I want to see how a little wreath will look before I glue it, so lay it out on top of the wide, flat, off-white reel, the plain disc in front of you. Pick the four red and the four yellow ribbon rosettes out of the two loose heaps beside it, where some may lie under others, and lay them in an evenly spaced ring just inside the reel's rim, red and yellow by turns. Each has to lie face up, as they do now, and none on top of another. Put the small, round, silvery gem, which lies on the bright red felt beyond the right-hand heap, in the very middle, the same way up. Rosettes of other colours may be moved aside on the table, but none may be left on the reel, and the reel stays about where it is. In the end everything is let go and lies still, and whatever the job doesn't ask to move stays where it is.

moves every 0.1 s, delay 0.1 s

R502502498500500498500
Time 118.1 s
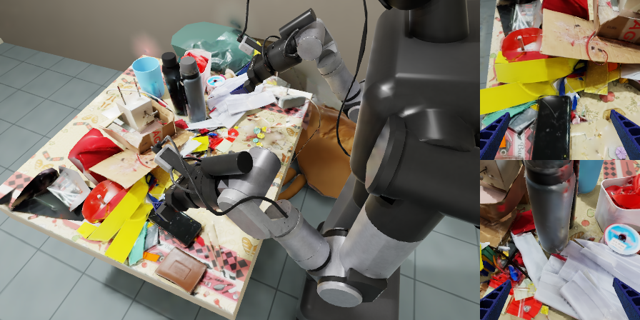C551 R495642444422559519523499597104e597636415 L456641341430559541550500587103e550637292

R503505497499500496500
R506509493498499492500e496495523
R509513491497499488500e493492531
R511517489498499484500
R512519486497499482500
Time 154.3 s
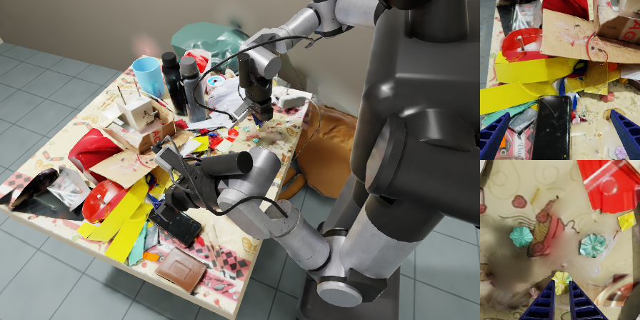C551 R517682431500600501437499578015e566590460 L456641341430559541550500587103e550637292

R495486482
R496493486
R498497495
hold
hold
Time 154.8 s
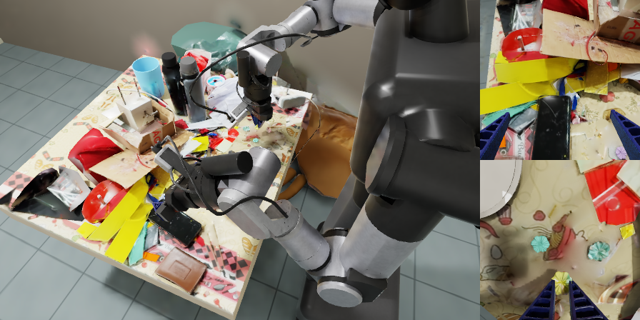C551 R516676425500600501437499578015e563589458 L456641341430559541550500587103e550637292

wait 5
R498500489500505500490
R496499478500510500490
R491499462500517500490
R489500453500523500490
R489502452499521501490
R491505459500519500490
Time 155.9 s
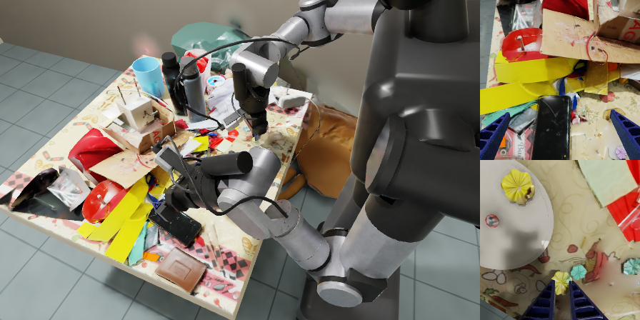C551 R513676408500600501462499593015e555593450 L456641341430559541550500587103e550637292

R495509476500511500490
R497511491500503500490
R500510500
R501506500
R501503501
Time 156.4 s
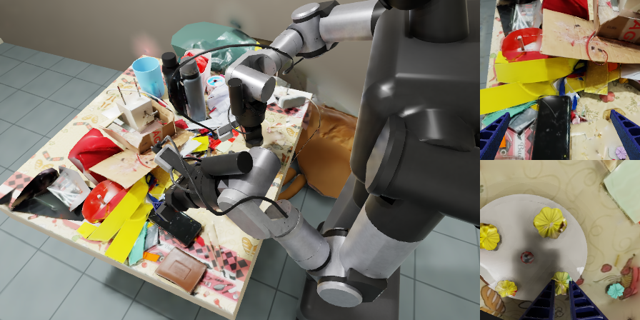C551 R510679399500600501475499597015e551597443 L456641341430559541550500587103e550637292

R501503500
R501502501
R501502501
hold
hold
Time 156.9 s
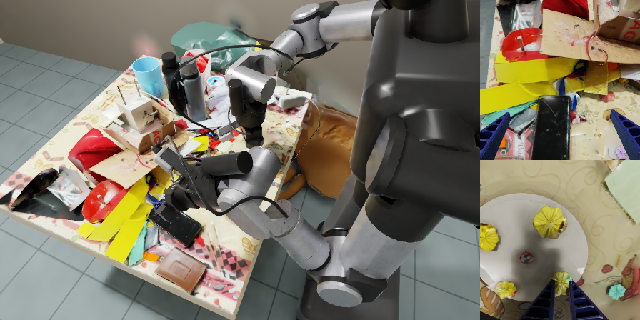C551 R511680399500600501475499597015e551597443 L456641341430559541550500587103e550637292

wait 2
R500500500500501500520 L502502501499500498500
R500500500500501500520 L503504503498499497500
R500499500500500500514 L506507507497498494500e484496492
R500498500 L510512511496498491500e477494490
R502479508500503501500 L511514511494499489500
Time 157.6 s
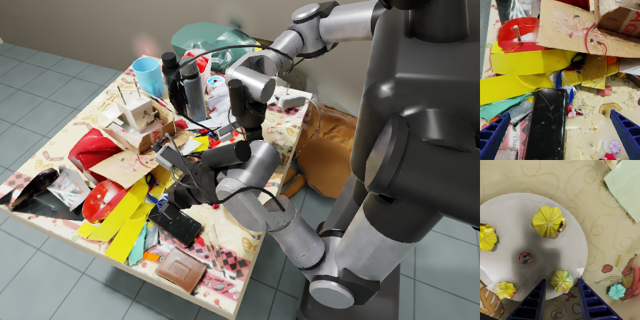C551 R511680399500600501476499597033e552596444 L458644342433565537548499588103e546636292

R504460515500505503500 L513516514494498487500
R506448529501509506500 L514517516493497486500e470491512
R511445538500513507500 L516519518493497484500e467488510
R514462549500516508500 L515520515492498484500
R517481554501518509500 L516520516492498484500
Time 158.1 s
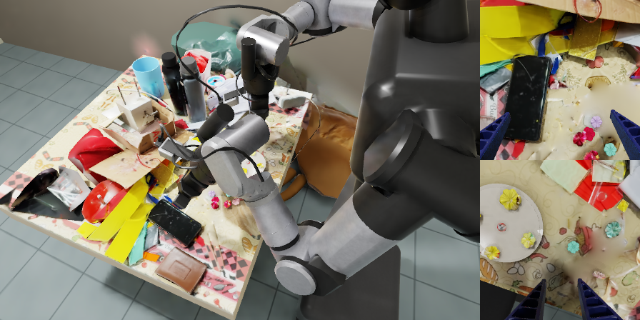C551 R515660414493600502494498600033e562586457 L466653350452584525542497591103e531631296

R520494556501519508500 L514518513491497486500e444460483
R519498556500519508500 L511517509490498488500
R518500551500517507500 L511515510493499489500
R516500546501515507500 L509513508494498490500e481483512
R511500531500511505500 L505509505496498493500e485485507
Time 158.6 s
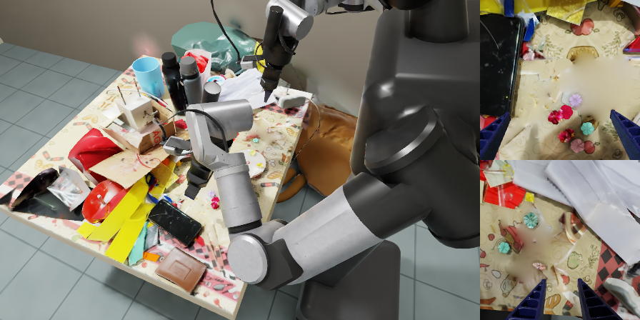C551 R523656443479598508527498596033e588576471 L474662357474596513538498593103e512618295

R508500520500507503500 L502505503497499496500
R503500508500503502500 L501503501498499498500
R502500502 Le496496500
Le497496498
hold
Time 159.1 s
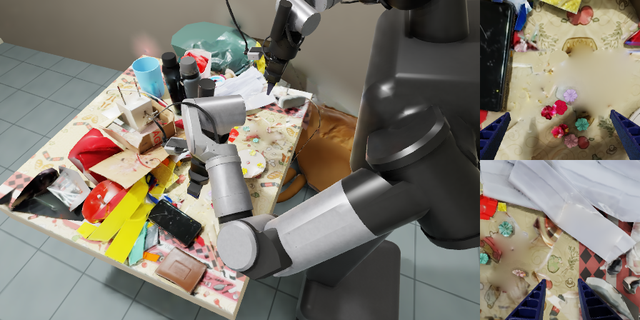C551 R526657451476597510536499593033e596571472 L475664358479597509536499593103e508614297

hold
hold
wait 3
L509500496499497496460
L518501492498495493460
L527514488497492490460
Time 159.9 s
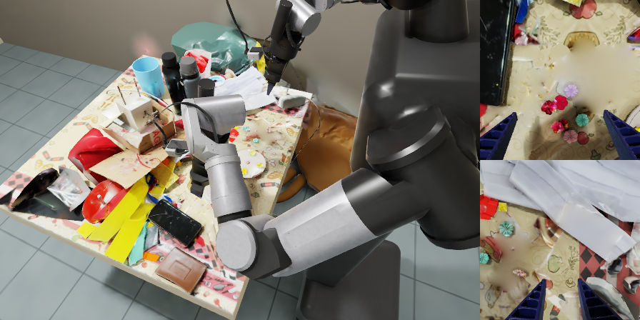C551 R526656451476597510536499593033e596571472 L478664357483598507533499594080e508614296

L534528485496490488461
L533532485496492488473
L526529489497494491489e504503490
L514517495499496495500e498497492
L502505496
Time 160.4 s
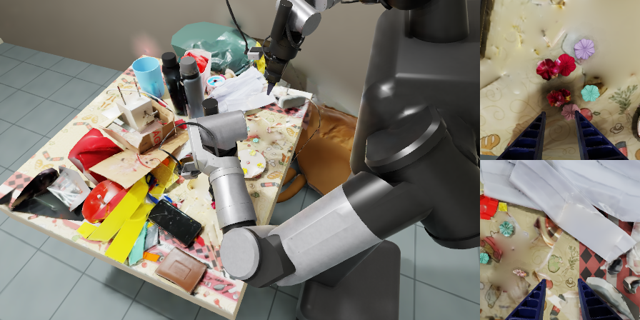C551 R526656451476597510536499593033e596571472 L491675352499600502520499598032e509615293

hold
hold
hold
L500500500500506500500
L500500500500511500500
L500500500500519500500
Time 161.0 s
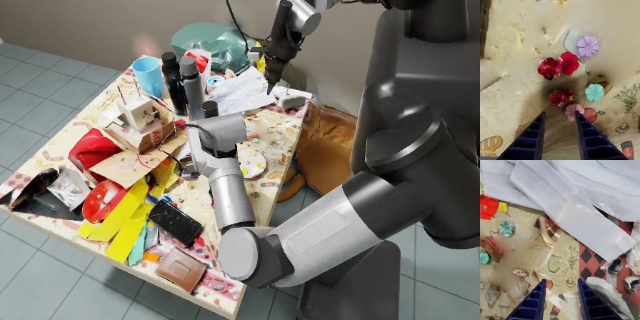C551 R526656451476597510536499593033e596571472 L492676351500600501522499597032e509615292

L499500500500526500500e485480495
L499500499500533500500e482475495
L497500497499538501500
L499500499500539501500
L499500500500539501500
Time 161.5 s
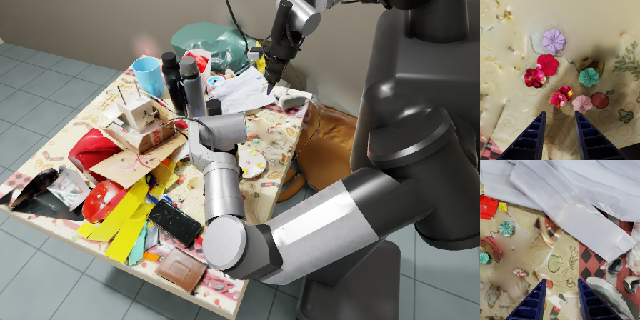C551 R526656451476597510536499593033e596571472 L491676351501600501574499567032e503606291

L500504500500537500500e491485500
L500509500500534500500e492487501
L498512498499526501500
L500514499499520500500
L500510500500511500500
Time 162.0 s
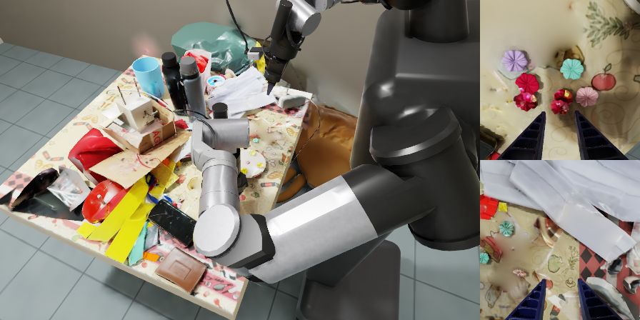C551 R526656451476597510536499593033e596571472 L491680350501600500599499513032e500601291

L500505500500504500500
L501502500
hold
hold
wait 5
L500500500500500500477
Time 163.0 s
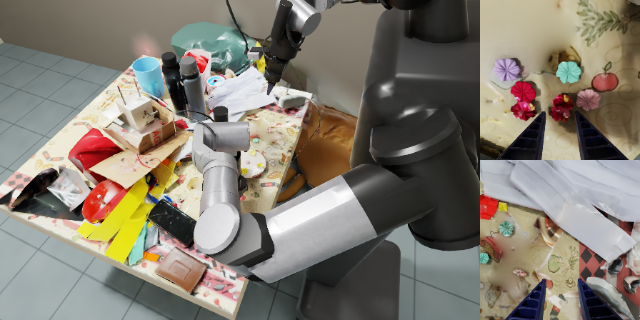C551 R526656451476597510536499593033e596571472 L491682350501600500600499506032e500602291

L500500500500500500477
L500500500500500500488
L500500500500500500494
L500496500500500500494
L500492500500500500494
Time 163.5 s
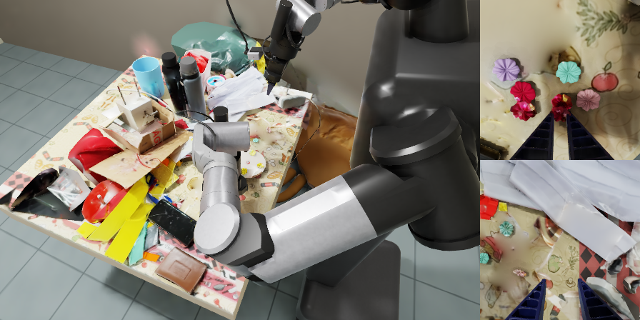C551 R526656451476597510536499593033e596571472 L491682350501600500600499506015e500602291

L501486503
L501483506
L505485513
L509488518e494492515
L507493512e495493510
